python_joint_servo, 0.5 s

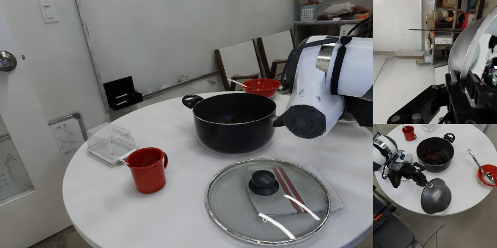R joints 22 43 -15 -135 -83 104 85, 401 -224 164, 7 -99 -7, -3 7 -100, 13. Camera 233 527 398, 65 -63 -42, -73 -68 -12
arm.servo_j([0.382, 0.759, -0.270, -2.353, -1.455, 1.813, 1.481])
arm.gripper.move(0.013)

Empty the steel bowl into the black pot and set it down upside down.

arm.servo_j([0.388, 0.767, -0.275, -2.353, -1.430, 1.809, 1.504])
arm.gripper.move(0.000)
